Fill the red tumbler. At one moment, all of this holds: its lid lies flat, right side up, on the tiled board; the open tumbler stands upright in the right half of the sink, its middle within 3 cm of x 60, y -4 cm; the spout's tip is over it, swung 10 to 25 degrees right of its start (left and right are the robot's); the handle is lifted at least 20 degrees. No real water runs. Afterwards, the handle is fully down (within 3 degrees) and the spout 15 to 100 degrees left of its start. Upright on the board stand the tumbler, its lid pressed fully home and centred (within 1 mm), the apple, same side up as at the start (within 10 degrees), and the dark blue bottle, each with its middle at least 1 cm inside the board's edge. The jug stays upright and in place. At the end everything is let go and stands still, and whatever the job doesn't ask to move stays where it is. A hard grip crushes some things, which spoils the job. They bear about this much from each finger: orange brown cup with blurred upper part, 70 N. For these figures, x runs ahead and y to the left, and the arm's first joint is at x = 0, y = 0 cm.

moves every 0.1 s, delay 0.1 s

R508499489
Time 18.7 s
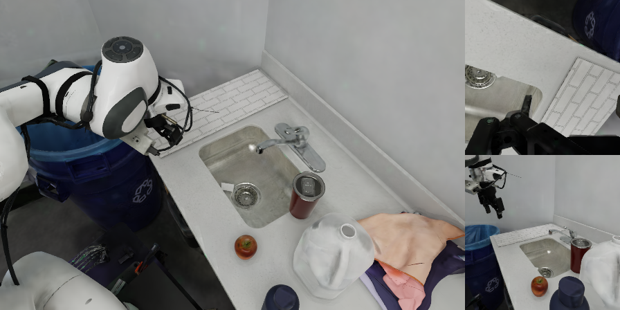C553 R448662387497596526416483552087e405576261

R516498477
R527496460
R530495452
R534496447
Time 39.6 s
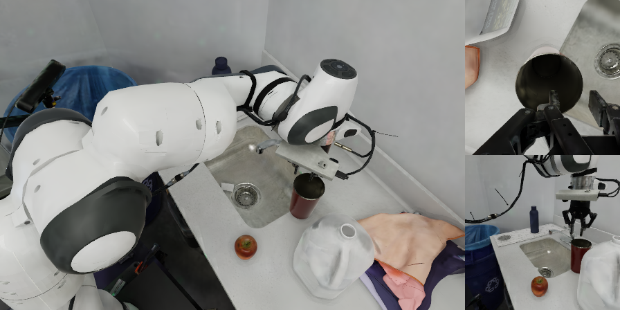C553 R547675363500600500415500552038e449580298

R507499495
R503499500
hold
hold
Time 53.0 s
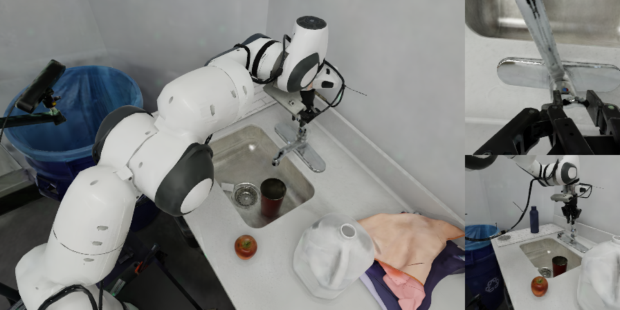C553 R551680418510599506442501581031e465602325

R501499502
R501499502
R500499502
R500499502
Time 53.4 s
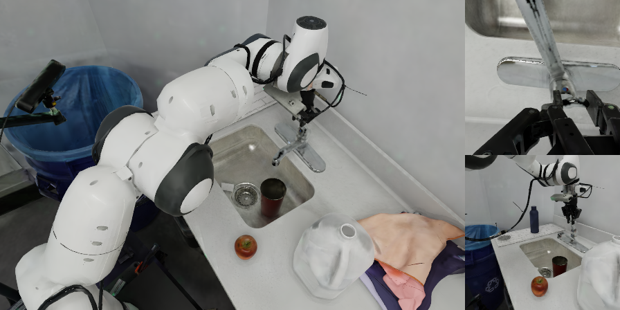C553 R551680418510599507442500581031e465602325

R500499502
hold
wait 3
R494503498504500495490
R489506494507499490490
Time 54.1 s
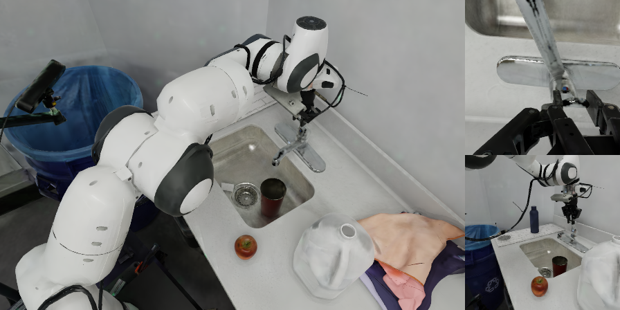C553 R551679419511599508442500581031e463600323

R482511488509499486490
R480514486508499487490
R482516487507500488490
R482518487506500489490
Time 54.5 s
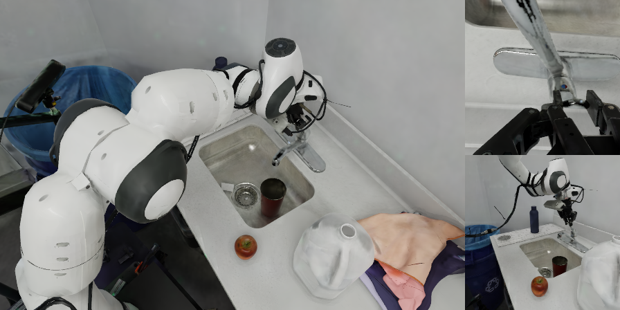C553 R547682416529593522441499581031e455589316

R484519488504501493490
R486518489501501497490
R492512493
R495508495
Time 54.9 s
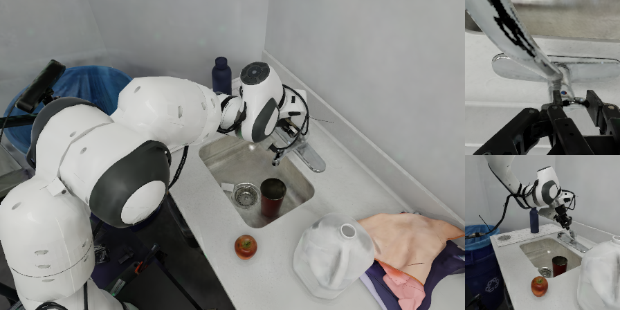C553 R543686413538588528442499581031e451586313

R496507496
R496507496
R496507496499500501524
R496507496499500501524
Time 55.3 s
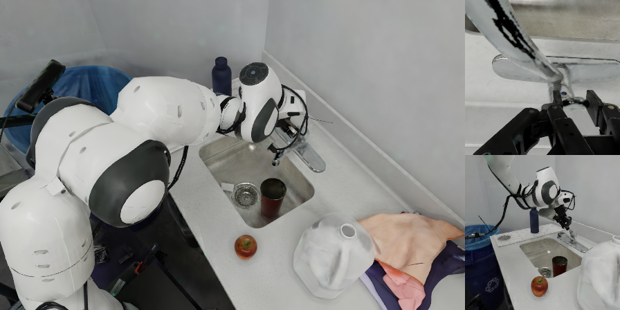C553 R543686413538588528442499581031e450586313

R497506496499500501524
R502499499499499499517
R505496498500500499509
R501500498
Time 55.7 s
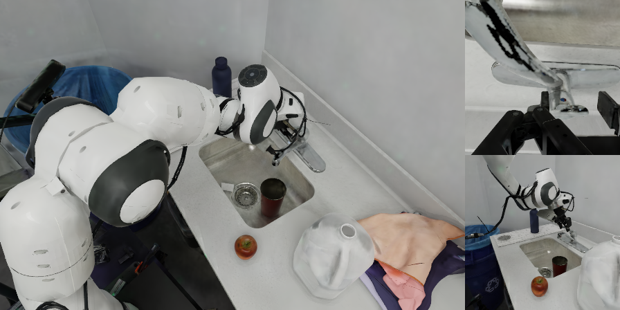C553 R542688413537589527442500581055e450585313

hold
hold
hold
R496489497
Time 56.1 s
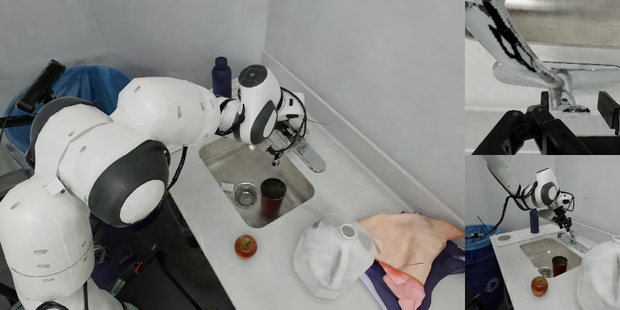C553 R542688412538589527442500581055e449585312

R492478494
R487473487497497503500
R486476482495495507500
R490487476492491512500
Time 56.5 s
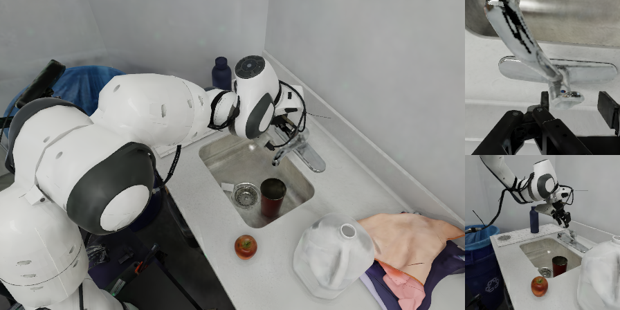C553 R539680409535590526440501580055e446582308

R492494472489488514500
R492497470486485517500
R492495469484484517500
R494499475487488514500
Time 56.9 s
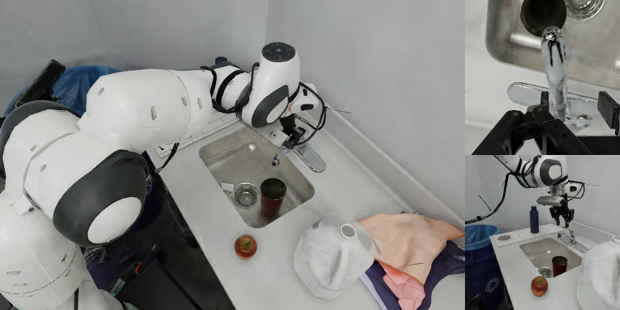C553 R535677396513598513426501567055e446581305

R496504481490491510500
R496518491494494505500
R499525496496497503500
R501525500
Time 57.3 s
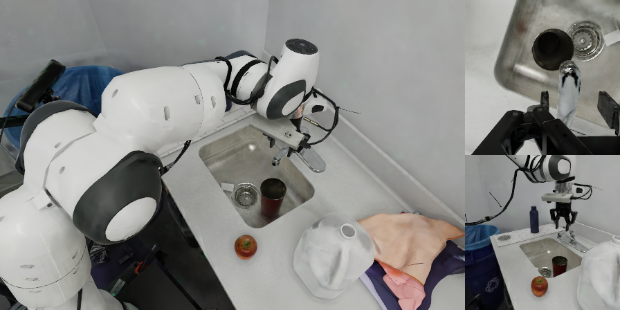C553 R533682388499600500418500558055e450583307

R501520501
R501508500500500499460
R500502500500500499460
R501499500500500499460
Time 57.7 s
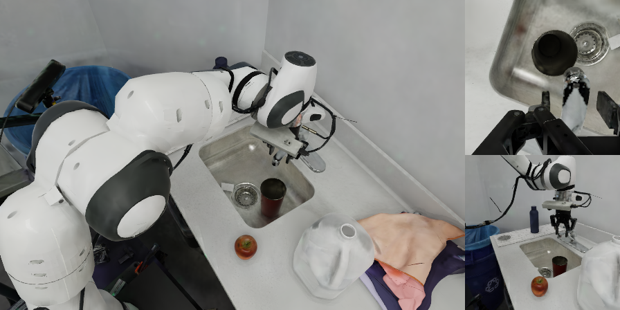C553 R533687388499600499418500557049e452584308

R500499500500500500460
R491500508500508500465
R482501515500516500474
R474501526500522500474
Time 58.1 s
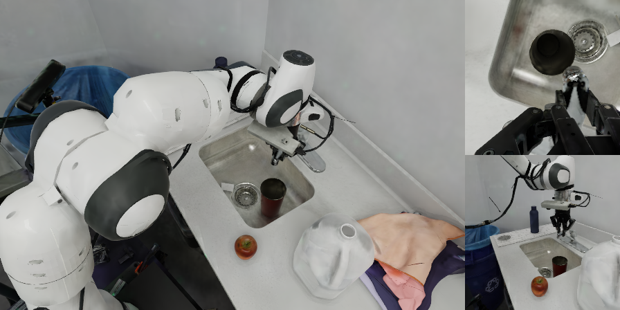C553 R532687390500600500423500564026e451584309

R474501530500523500474
R475501534500525500490
R478501535500525501490
R482502537499524501490
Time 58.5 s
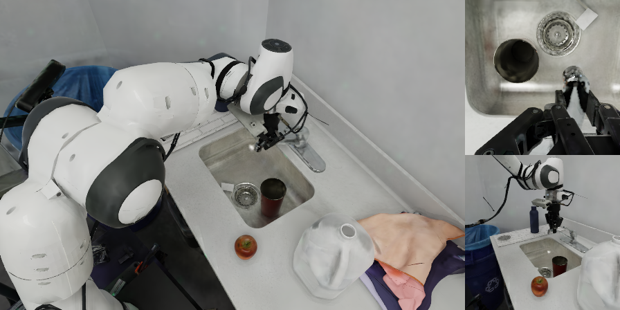C553 R521686402500600500450500587026e449585312

R484502537499523501490
R489502529499518501490
R492503521500512501490
R495503510500505501526
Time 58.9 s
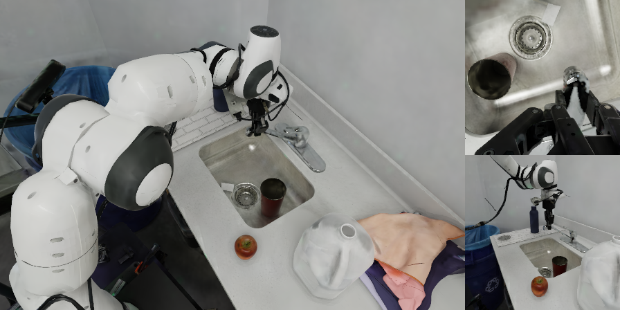C553 R517686414500600500478500598026e450589319

R496503505500502501526
R497503502500500501525
R499501502500500500519
R501499501500500500510
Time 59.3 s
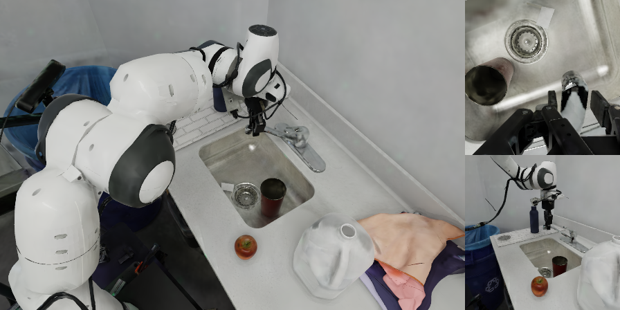C553 R515687416500600500481500598050e450590320

hold
hold
hold
R500487500
R500473500
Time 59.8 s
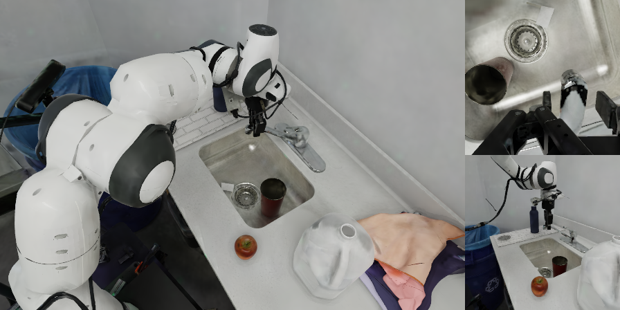C553 R516687416500600500481500598051e450589320

R503468491500496500500
R506475482500493501500
R515493465500487501495
R519502454500482500495
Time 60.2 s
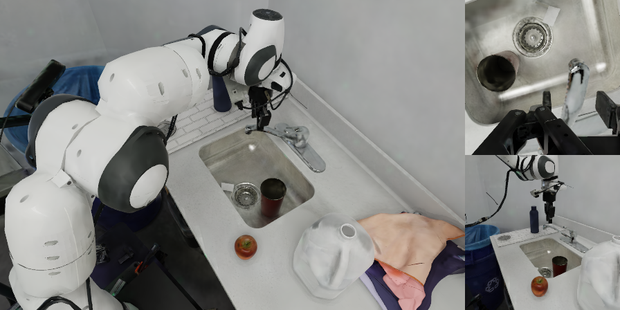C553 R519676410499600499470501596050e448586315

R522507444501478500492
R523507442501477500500
R520519451501480500494
R516530461501482500500
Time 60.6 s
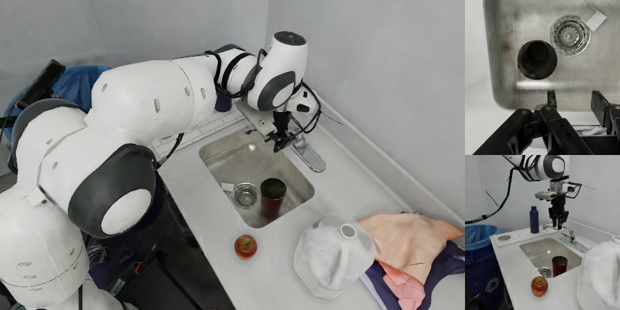C553 R529679389499600499445500584042e448582308

R507549479501487500500
R505558488501491500500
R502559498501494499500
R501554500500496499500
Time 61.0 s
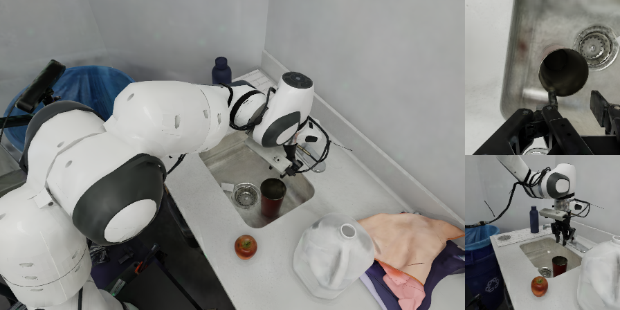C553 R532699380499600500431500573041e451584307

R501535500500497499500
R501523500
R501509500
R499503499
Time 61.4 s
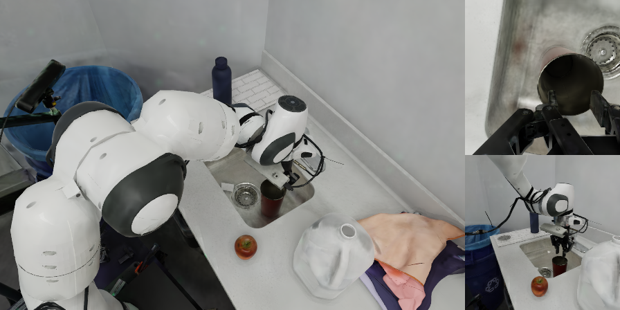C553 R532713381499600500429500571041e456588311

hold
hold
R499511502500499500495
R499522504500499500495
R500532504
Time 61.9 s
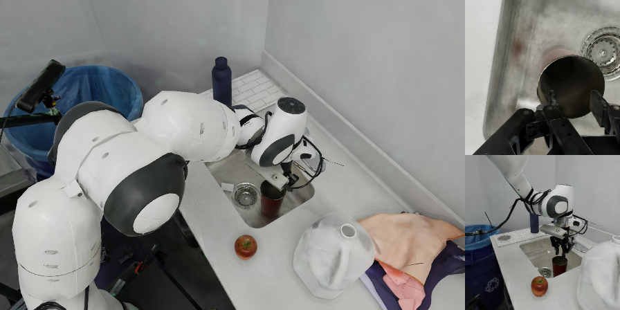C553 R532715381499600499429500570037e457589312

R501532502
R502523500
R501517500
R501509500500500499540
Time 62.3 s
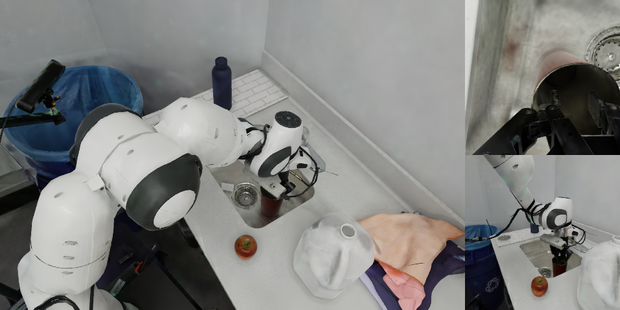C553 R532727381499600500428500570035e461593316

R501503501500500499540
R500499500500500500540
R500499500500500500540
R500488499500500500532
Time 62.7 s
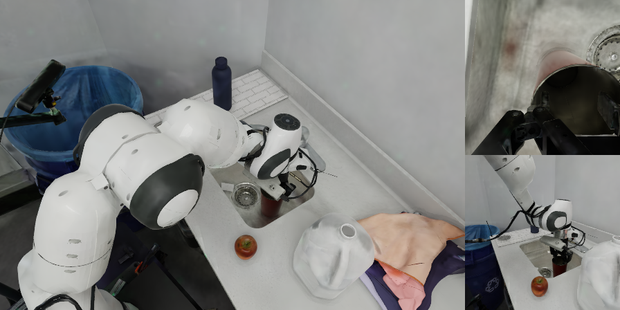C553 R532728381500600500428500570055e461593316

R499478500500500500532
R499474500500500500531
R498478500500500500531
R499492500500500501531
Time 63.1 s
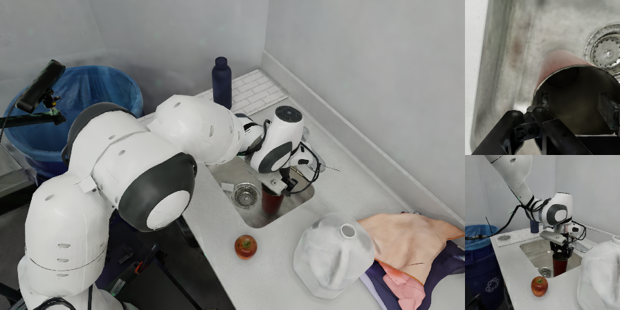C553 R532721381500600500428500570056e459591314

R499498500500500501531
R500499500500500500531
R501499501500500500531
R501499501500500500531
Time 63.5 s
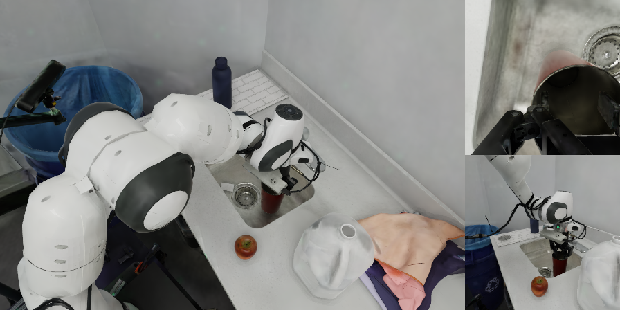C553 R532720381500600499428500570056e458590314

R501499501500500500531
R500499501500500500531
R497486500500500500531
R494473500500500500531
R489452500500500500531
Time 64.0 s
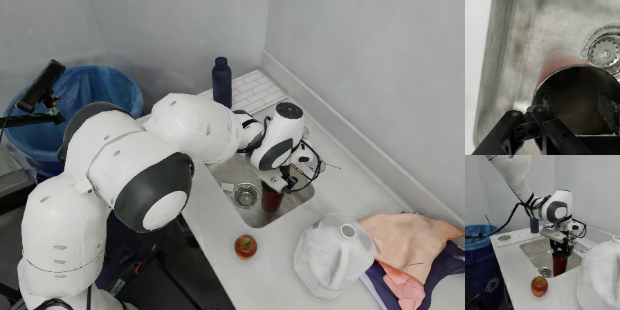C553 R532717382500600499428500570056e457589313

R486443499500500500531
R482442501500501500531
R480445502500501501531
R469458511500500501531
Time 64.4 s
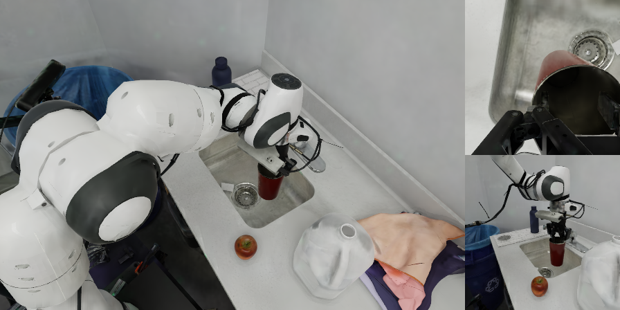C553 R525692382500600499429500570056e446581305

R461468517500500500531
R450482526500500500531
R447489527500500500531
R449492532500501500531
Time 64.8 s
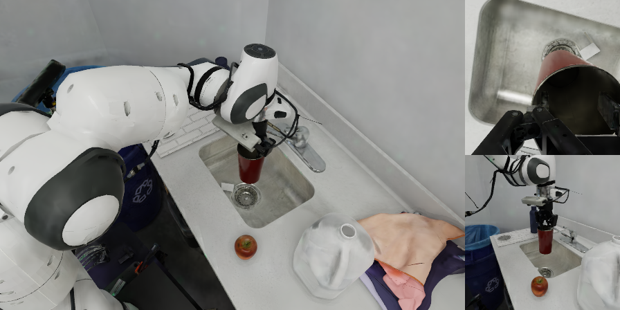C553 R509682390500600499428500570056e438578302

R452493537500501500531
R457495544500500500531
R462497548500500500531
R469500552500500500531
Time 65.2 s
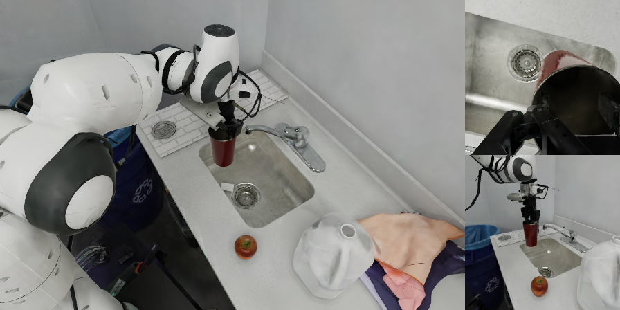C553 R486679409499600500428500570056e435579307

R472501554499500500531
R473500556499501500531
R473500556499501500531
R474500554500500499531
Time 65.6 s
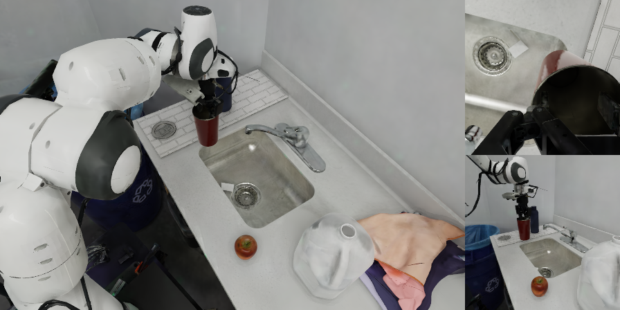C553 R475680428499600500428500570056e438584318

R475500553500500499531
R480503542500500500531
R486507531499500500531
R496513514499501500531
